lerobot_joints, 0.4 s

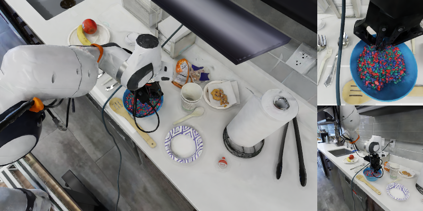R joints -12 29 9 -109 -6 138 8, 636 -35 44, 1 0 -100, -12 -99 0, 14. Camera 302 -369 876, 34 30 -89, 66 -75 0
{"j1.pos": -11.7, "j2.pos": 28.6, "j3.pos": 9.0, "j4.pos": -108.6, "j5.pos": -6.5, "j6.pos": 138.5, "j7.pos": 7.6, "grip.pos": 16}

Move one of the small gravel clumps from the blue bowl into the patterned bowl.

{"j1.pos": -14.5, "j2.pos": 21.3, "j3.pos": 9.4, "j4.pos": -110.1, "j5.pos": -5.1, "j6.pos": 132.5, "j7.pos": 4.4, "grip.pos": 0}
